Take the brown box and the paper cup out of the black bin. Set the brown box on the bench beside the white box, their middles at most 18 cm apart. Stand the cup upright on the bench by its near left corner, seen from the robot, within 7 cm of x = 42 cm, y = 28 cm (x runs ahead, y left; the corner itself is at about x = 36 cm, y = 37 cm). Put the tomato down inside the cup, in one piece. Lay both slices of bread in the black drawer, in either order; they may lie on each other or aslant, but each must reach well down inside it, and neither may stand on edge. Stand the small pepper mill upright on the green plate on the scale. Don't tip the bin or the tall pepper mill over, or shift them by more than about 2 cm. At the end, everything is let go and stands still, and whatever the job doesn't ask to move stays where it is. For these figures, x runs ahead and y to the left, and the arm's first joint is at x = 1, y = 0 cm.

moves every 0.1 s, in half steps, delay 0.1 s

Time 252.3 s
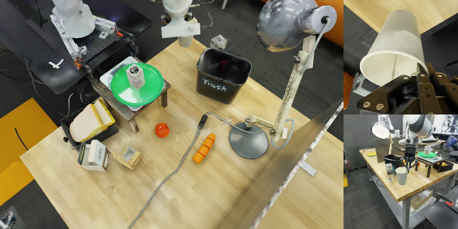C563 R502666438503587549400507495005e409533419

R516544502
R516538500
R518532500
R518526500
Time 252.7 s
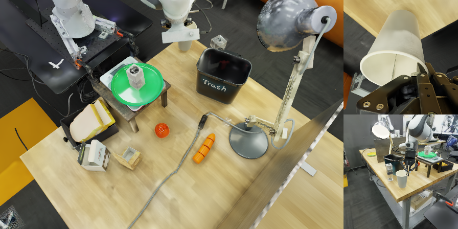C563 R501672438503587550400507494005e411536415

R518526500
R518526500
R518526500
R518522500496500498535
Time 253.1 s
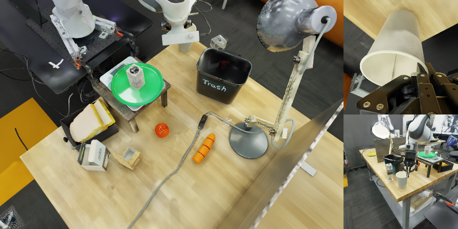C563 R501674438503587550400507494005e412537414

R518518500498500498535
R518514500498502498533
R518510500496502498523
R520510498496500498513
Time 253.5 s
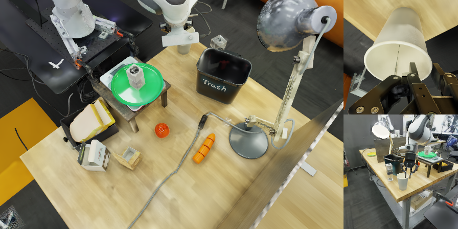C563 R501675438503586550400507494031e413538413

R518510500
R516508502
R512506502
R508504500
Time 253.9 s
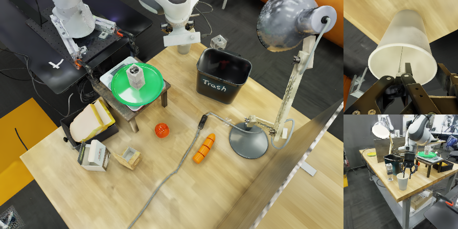C563 R503676438504587549401508493040e414539412

hold
hold
hold
hold
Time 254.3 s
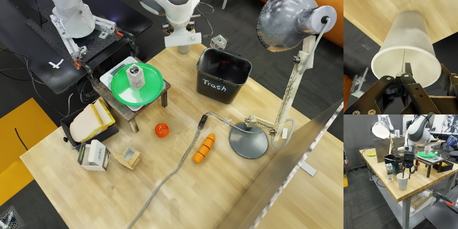C563 R504677438504587549401508494040e414540411

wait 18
R496500500
R496500500
R496500502
hold
hold
hold
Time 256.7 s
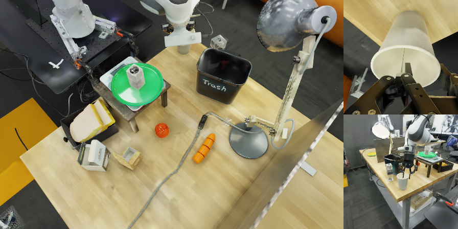C563 R504677438504587548401508493040e414540412

hold
hold
R500498500502502500520
R500498500502502500520
R500498500502502500518
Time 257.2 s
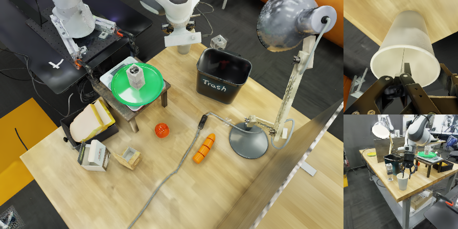C563 R504677438504587548401508493047e414540412

R500500500502502500508
hold
hold
hold
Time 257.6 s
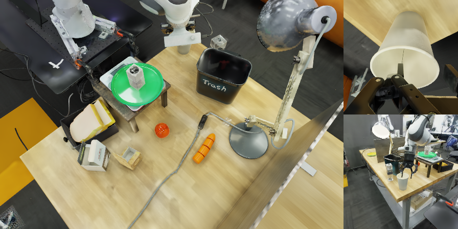C563 R503677438504587548401508494060e414540411

hold
hold
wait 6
R496462490
R492424478
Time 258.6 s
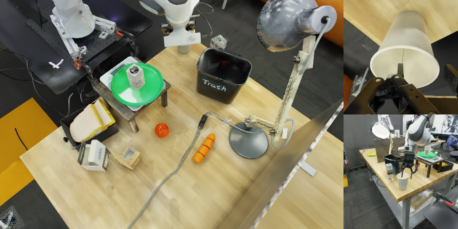C563 R504676438504587549400508495060e413539412

R489402450494504502500
R486396422486506506500
R488420404480512512500
R494442398476516516500
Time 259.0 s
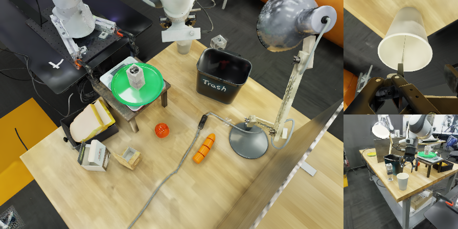C563 R503664433505587549400507499060e408534416

R500458400474522519500
R502466398474524519506
R504472392474524521506
R506472390474524521500
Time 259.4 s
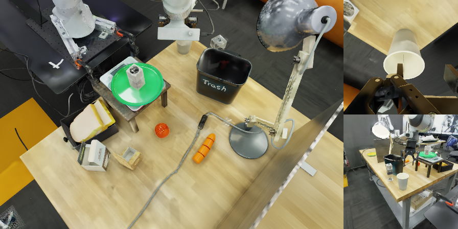C563 R503658419504591540400500509064e407530423

R508474390474526521500
R508476390474526521500
R508476392474526521500
R508480392474526523504
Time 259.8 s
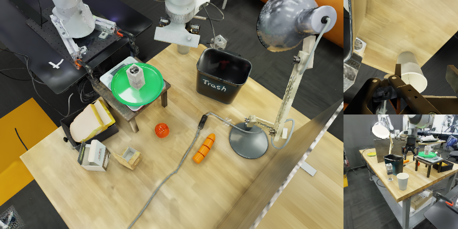C563 R503655404500595530403492523066e408531423

R512484392474526523500
R514490396476524520500
R516498394476526520500
R516506392476528520500
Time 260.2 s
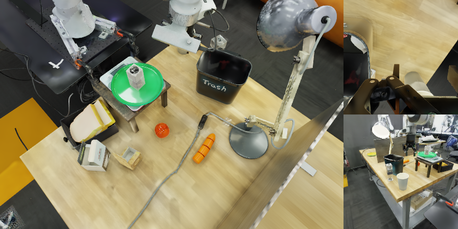C563 R503652390493598518408486537070e411532422

R516510404478526518500
R518514402478528520500
R518516400476528520500
R518516406478526518500
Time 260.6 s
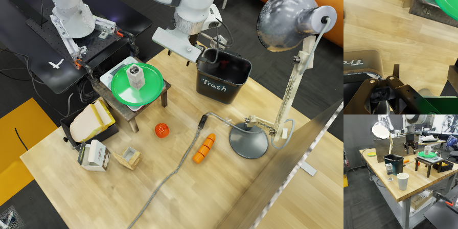C563 R503652377486599510416483551070e414536418

R520522402478526518505
R518524398476528520505
R518524404478526520505
R518530402474528521500
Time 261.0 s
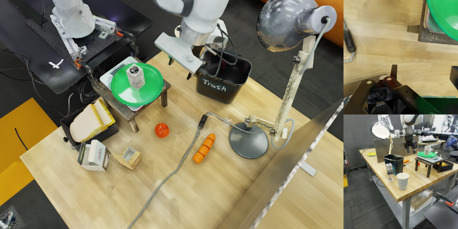C563 R503654364478598503425481564076e420541413

R518534398472532523500
R516530414476526520500
R514536412474528521500
R510542406472530523500
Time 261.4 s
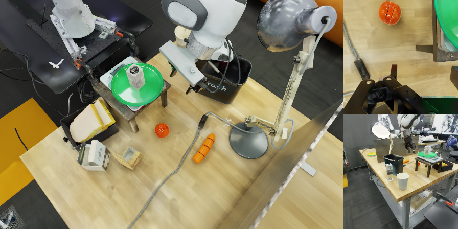C563 R503657353469595497437482575076e426549409

R508536422476524518500
R503550426478520516500
R497560428478518516500
R488568424478518516500
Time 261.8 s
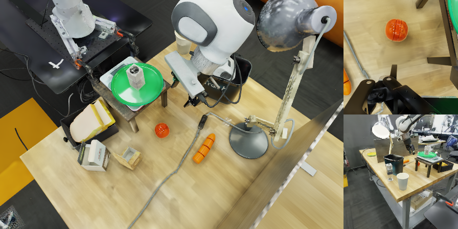C563 R502663344460592493448484584076e432557406

R491560434480516514500
R491558444482514512505
R493550454482512512505
R493544460484510510500
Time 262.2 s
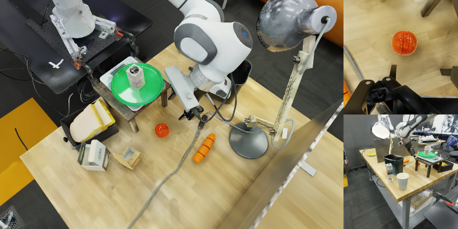C563 R498672337455589492456486589079e436565403

R495536466484508510500
R495530468486506508500
R497524470486504508500
R499520472486504508500
